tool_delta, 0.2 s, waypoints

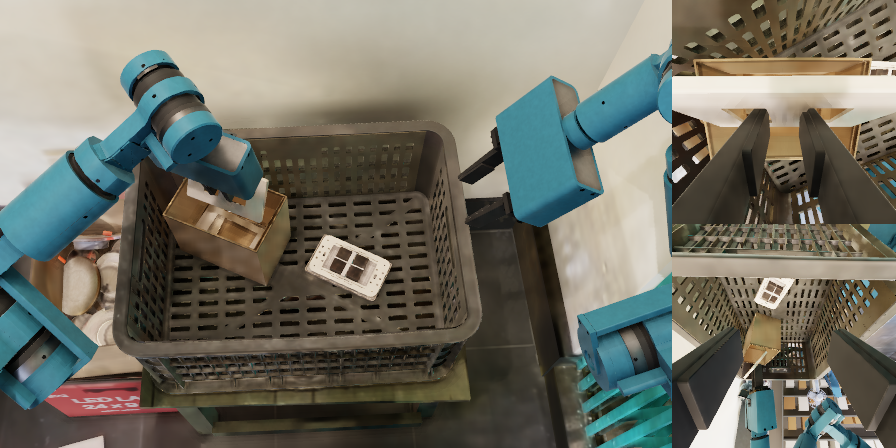R 171 727 416, -55 84 -3, 5 -1 -100, 54. L -159 822 485, 8 98 15, 92 -1 -40, 20. Camera 1542, 0 89 46, 100 0 0

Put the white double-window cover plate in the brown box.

R501500500500500500501 L495499525500500501488
